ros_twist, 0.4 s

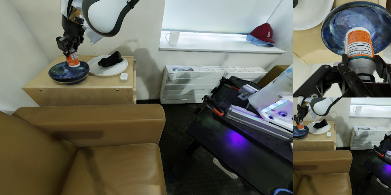R 738 484 130, 47 30 -83, -55 84 -1, 49. Camera 157 572 353, 47 -50 -72, -69 -73 5

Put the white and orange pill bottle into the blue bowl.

twist: {linear: {x: 0.010, y: 0.027, z: -0.002}, angular: {x: 0.00, y: 0.00, z: 0.01}}
gripper: {position: 0.009}
